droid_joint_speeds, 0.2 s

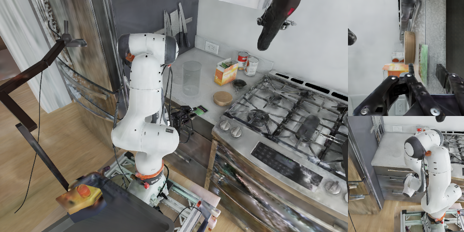R joints 25 24 10 -158 -116 86 90, 452 29 5, 88 -48 -1, -1 0 -100, 39. Camera -374 -389 845, 60 41 -69, 56 -83 0

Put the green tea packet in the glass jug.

[-0.01, 0.01, -0.01, 0.01, -0.01, 0.01, 0.00, 0.58]
